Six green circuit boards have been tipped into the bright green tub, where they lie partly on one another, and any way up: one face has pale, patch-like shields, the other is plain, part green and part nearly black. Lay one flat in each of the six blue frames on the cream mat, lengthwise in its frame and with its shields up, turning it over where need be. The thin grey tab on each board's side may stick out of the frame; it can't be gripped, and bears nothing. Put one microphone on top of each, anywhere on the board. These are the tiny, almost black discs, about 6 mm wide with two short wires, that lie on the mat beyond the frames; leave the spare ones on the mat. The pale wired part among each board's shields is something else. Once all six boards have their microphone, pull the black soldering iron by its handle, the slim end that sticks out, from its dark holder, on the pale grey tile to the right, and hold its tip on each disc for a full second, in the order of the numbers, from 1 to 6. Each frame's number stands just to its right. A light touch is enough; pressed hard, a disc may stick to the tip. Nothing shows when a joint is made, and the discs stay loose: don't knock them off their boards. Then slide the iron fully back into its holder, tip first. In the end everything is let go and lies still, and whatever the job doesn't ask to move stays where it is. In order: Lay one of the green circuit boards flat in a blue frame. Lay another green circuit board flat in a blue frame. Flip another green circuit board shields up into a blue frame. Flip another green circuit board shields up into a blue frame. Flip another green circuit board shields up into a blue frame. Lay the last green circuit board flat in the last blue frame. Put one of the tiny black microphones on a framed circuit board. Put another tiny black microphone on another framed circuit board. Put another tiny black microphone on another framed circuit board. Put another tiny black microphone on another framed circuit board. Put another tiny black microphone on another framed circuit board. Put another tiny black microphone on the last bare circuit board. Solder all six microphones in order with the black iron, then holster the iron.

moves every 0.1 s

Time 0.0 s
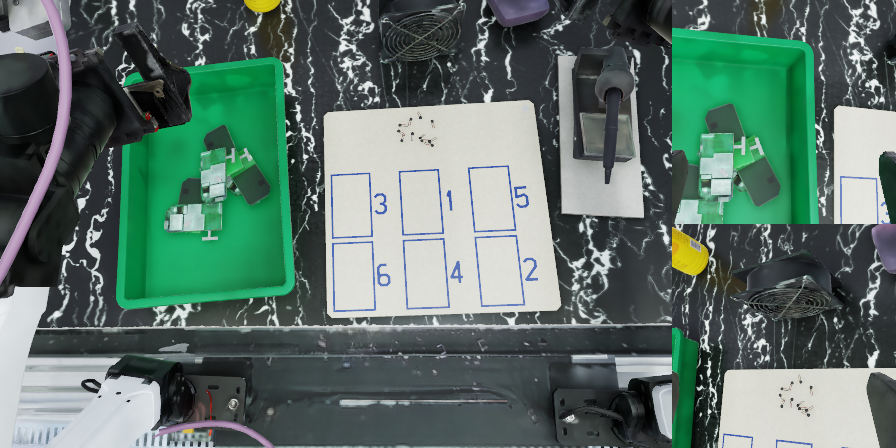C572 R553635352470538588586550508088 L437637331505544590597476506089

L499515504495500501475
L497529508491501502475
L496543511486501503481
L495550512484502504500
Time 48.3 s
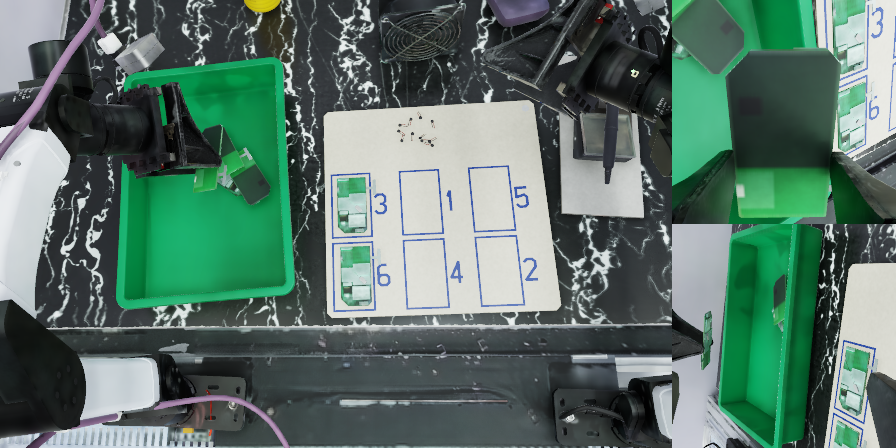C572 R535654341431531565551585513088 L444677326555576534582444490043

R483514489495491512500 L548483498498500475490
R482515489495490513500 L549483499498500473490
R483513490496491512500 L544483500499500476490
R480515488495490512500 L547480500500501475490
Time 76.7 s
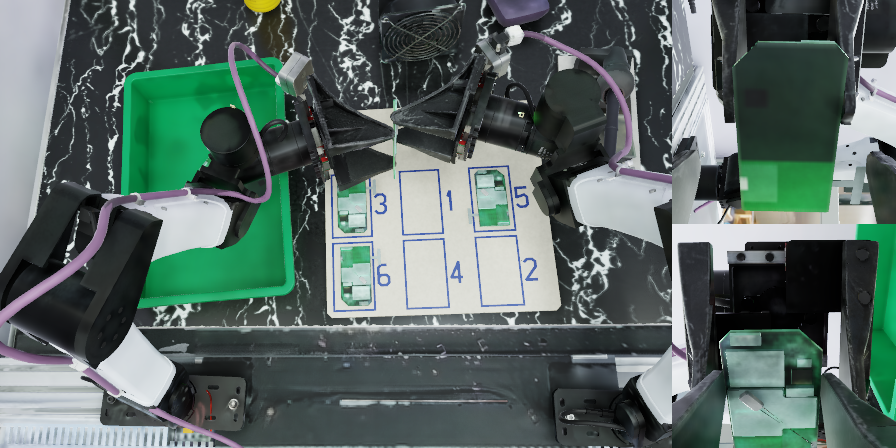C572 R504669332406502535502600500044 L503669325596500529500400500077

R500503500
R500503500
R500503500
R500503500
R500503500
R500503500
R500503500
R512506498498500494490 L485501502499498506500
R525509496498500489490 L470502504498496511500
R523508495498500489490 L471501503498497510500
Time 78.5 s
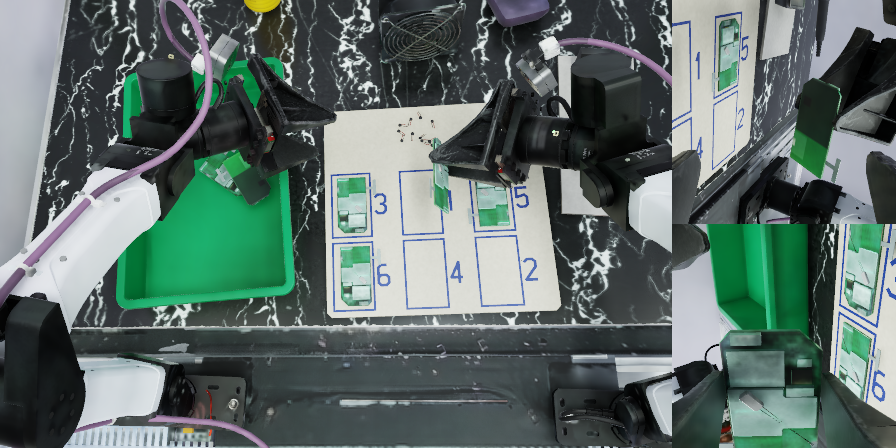C572 R519679323418545535548588500044 L480672333579544543543411513077

R524520475500500471490 L458519501490490530500
R524518475500499471490 L457516501491490530500
R523517475500499470490 L455515502491490530500
R523516475500499471490 L455515503491489530500
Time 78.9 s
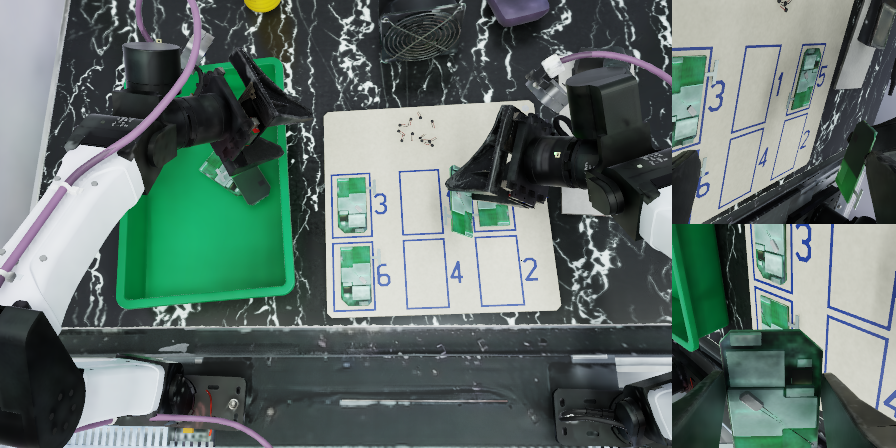C572 R526686316432565535569572500044 L469676335560565547563426523077

R524516476500500470490 L455520503491489530500
R525516477501500471490 L456525502490489530500
R525517478501500471490 L457529501489488530500
R525518480501500471490 L458529502490488530500
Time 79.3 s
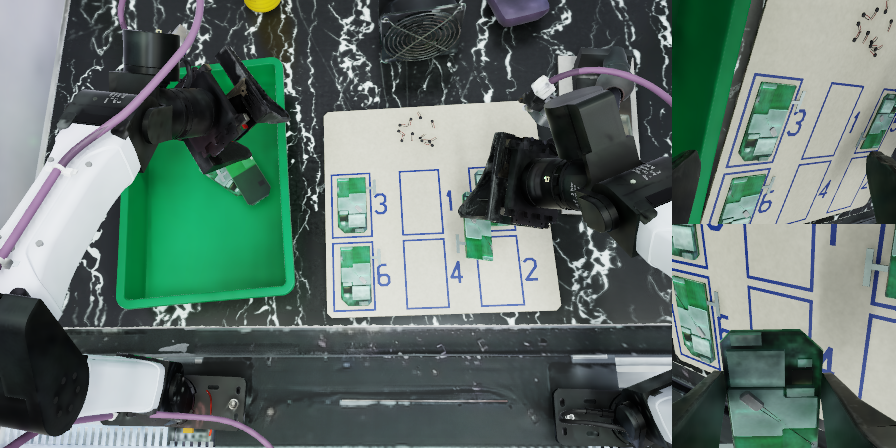C572 R531691310451580535586552502044 L459682337536581546577446535077

R524521481501501470490 L462529502491488530500
R523524482500501470490 L465530502492489530500
R522527485500502470490 L471532501492489531500
R522530487500502471490 L475531501493489530500
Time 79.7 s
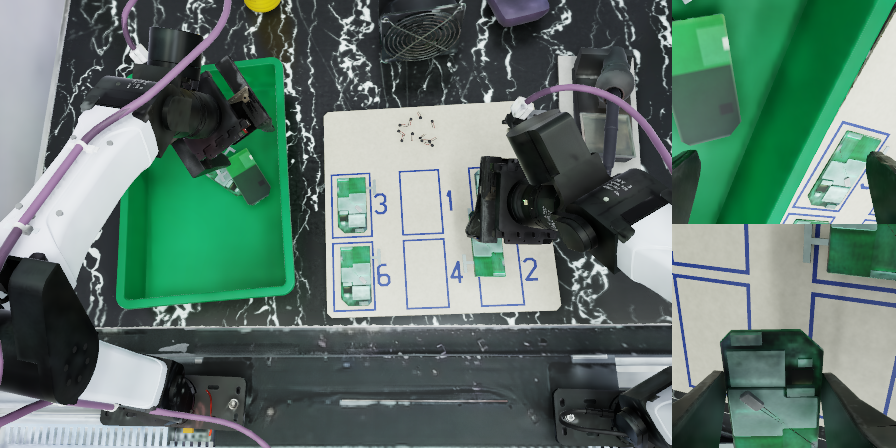C572 R534697306471589536596529505044 L451692339510591541585471544077

R521527490499503476490 L479521500495490523500
R519525492498504482490 L482517500498491516500
R517523493498504487490 L485512500499492511500
R515523492498504489490 L488513500500494508500
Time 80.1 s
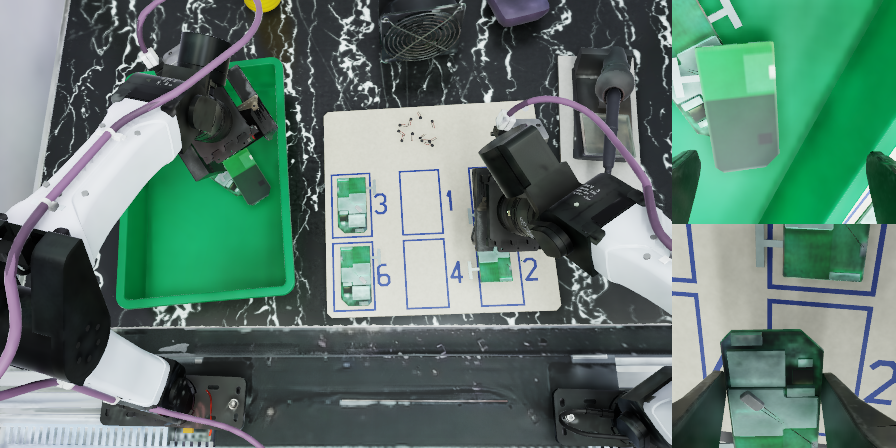C572 R537702305485592537599514505044 L448698339495592538586485549077

R511522492498503491490 L490517499499495507500
R508518494499503493490 L492517497499495505500
R507515497499503494490 L493516495498496505500
R507514496499503495490 L494515495498496504500
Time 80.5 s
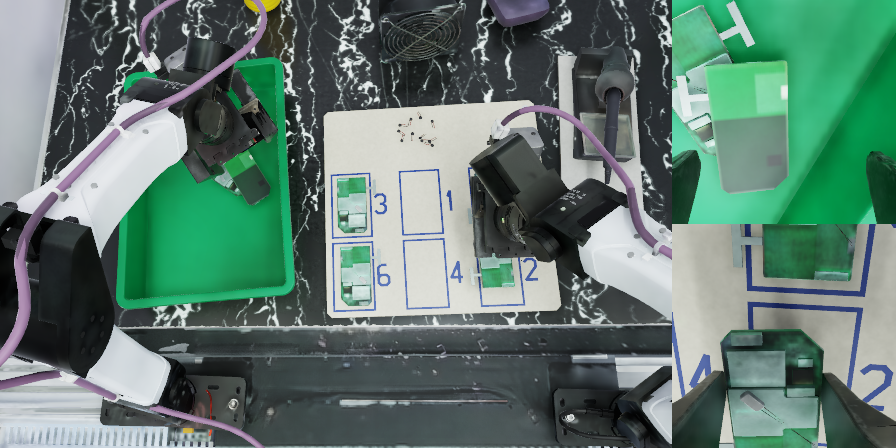C572 R538706304490593536599509505044 L447701340491592538586487550077

R507514495499502495490 L494514495498496504500
R507514495499502495490 L495515495498496504500
R507513495499502495490 L495513494498496504500
R506511495499502496490 L495510494498497504500
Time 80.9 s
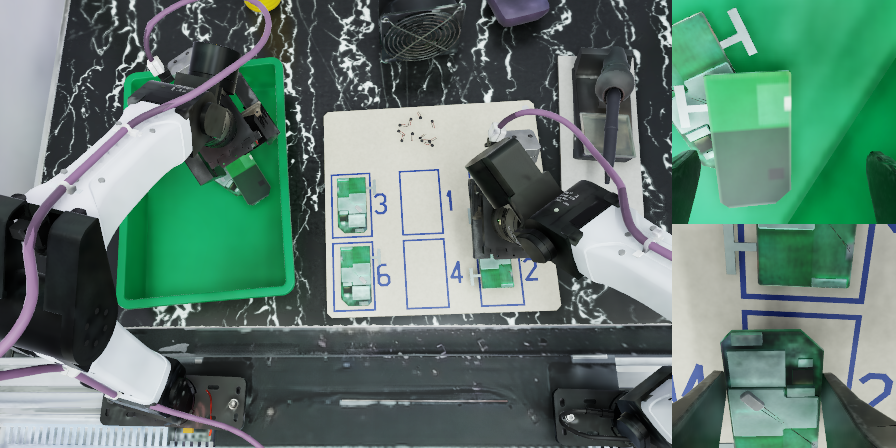C572 R538708305491593537600507505044 L447704340490592538585488551077

R507509495499502496490 L495507494498497504500
R506507494499502497490 L494505494498497503500
R507507494499502497490 L494505494498497503500
R507507494499502497490 L494505493498497503500
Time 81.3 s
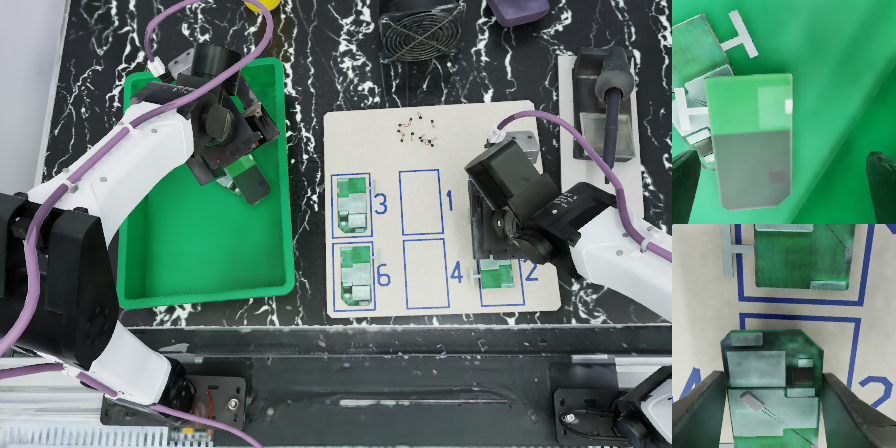C572 R538709304492593537600507505044 L447704340489592538585489551077

R506506494499502497490 L495505494498497503500
R504503497 L496504494498498502500
R502500499 L498502496
L499501497
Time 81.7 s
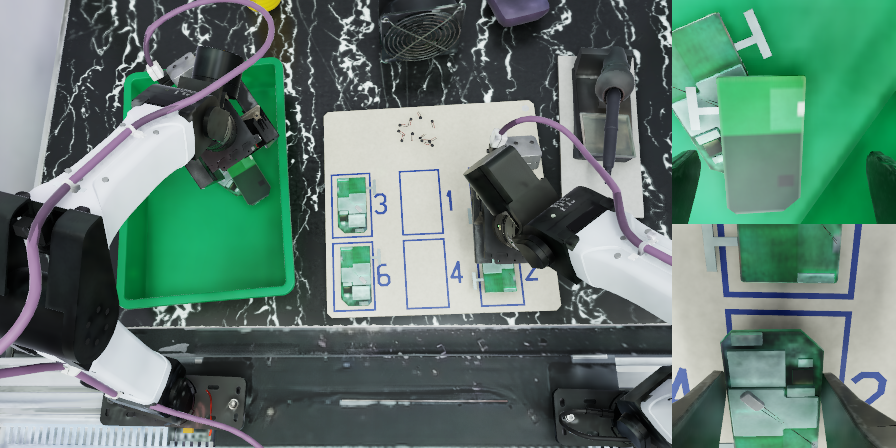C572 R539710303494593537600505503044 L446705339486592537584491553077

L499500497
L500500498
hold
hold
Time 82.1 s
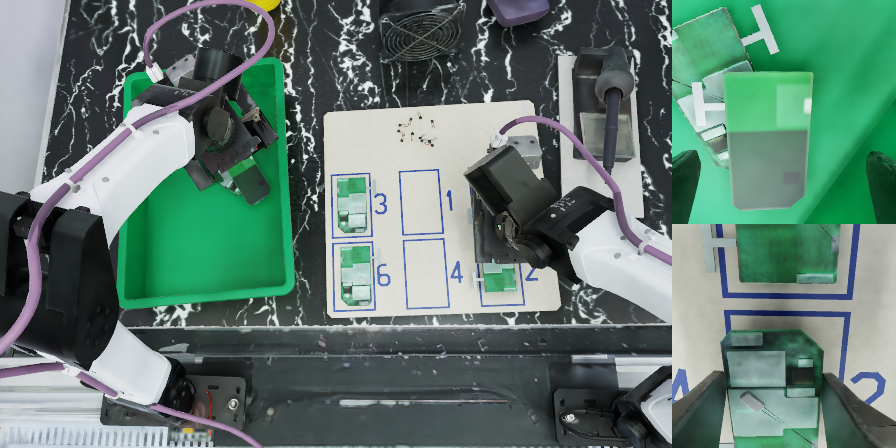C572 R539710303495593537600505503044 L446706338486592536584492554077

hold
hold
hold
hold
hold
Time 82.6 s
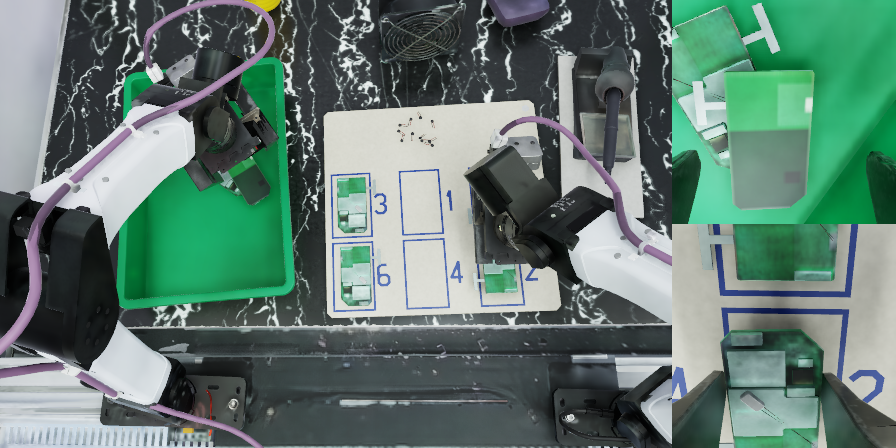C572 R540710303495593536600504503044 L446706338486592536584492554077

hold
hold
hold
L501502500499501500474
L501505499498501501473
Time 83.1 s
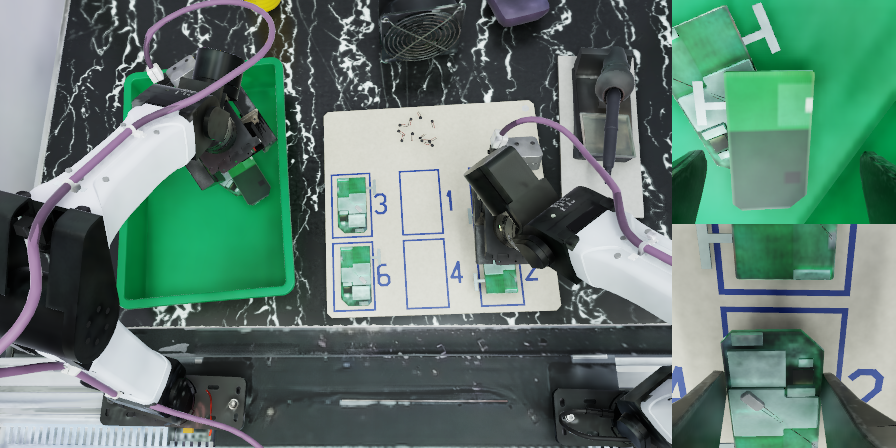C572 R540710303495593536600504503043 L446706338486592535584492554062

L501508498497501501480
L501508497497501501500
L501507498497501501500
L501505498497501501500
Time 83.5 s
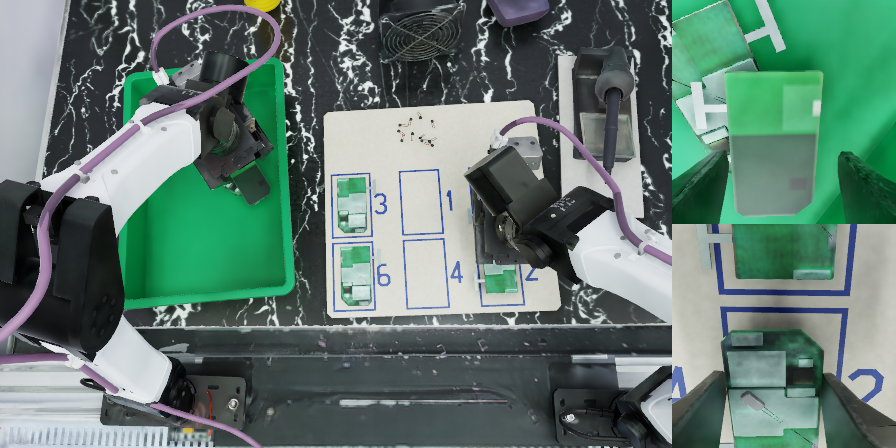C572 R540710303495593536600504503043 L446709337485593532585495553051

L501503499
hold
L501497502
L501496503
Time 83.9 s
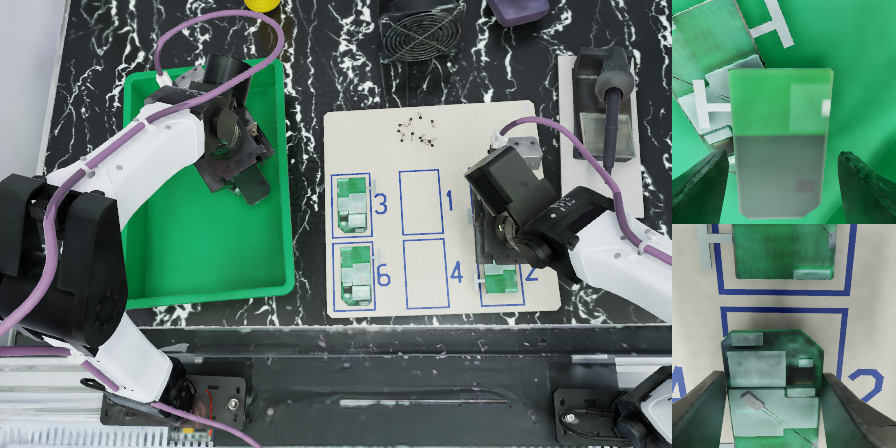C572 R540710303495593536600504503043 L446710336485594530585497553051

L501496504
L501496504
L501496503
L500498501
hold
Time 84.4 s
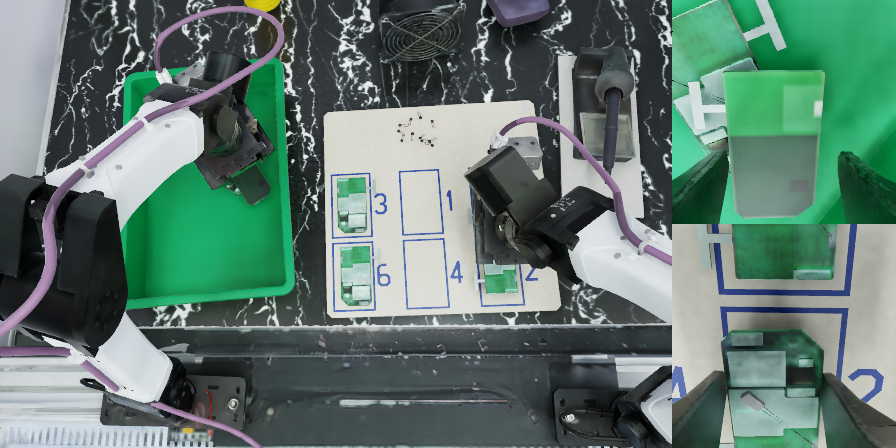C572 R540710303495593536600504503043 L446710337485594531585496553051

hold
R500504499498500499490 L499502499
R501507497497501498490 L499505499499500500500
R501509496496501498490 L499507498498500500500
R502511495496501497490 L499509497
R502511495496501497490 L499510497497500501500
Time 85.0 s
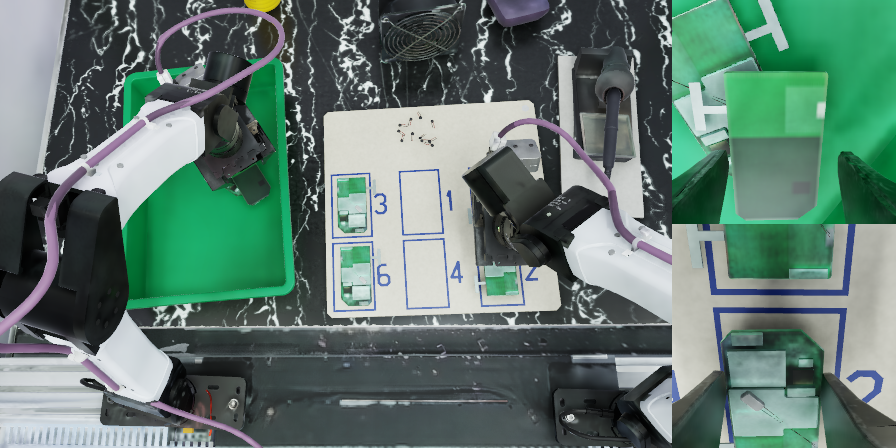C572 R540712302497594534600503503043 L446710337484594530585497553051

R502511495496501497490 L499510497497500501500
R502510495496501497490 L499509497
R501508496497501498490 L499507498
R501505497 L499504499
